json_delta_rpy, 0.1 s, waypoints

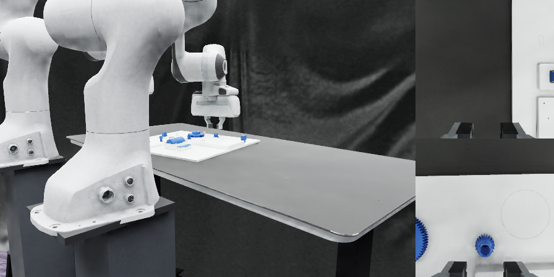R 580 74 59, -1 -3 -100, 14 -99 3, 30. L 401 342 139, 0 0 -100, 17 -99 0, 22. Camera -312 -802 235, 69 70 -18, 72 -70 0

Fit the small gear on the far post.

{"right": {"position": {"x": 6.2, "y": 0.5, "z": -4.5}, "rotation": {"roll": 1.3, "pitch": -0.4, "yaw": 0.9}, "grip": 0.39}, "left": {"rotation": {"roll": 0.0, "pitch": -0.7, "yaw": -0.1}, "grip": 0.31}}
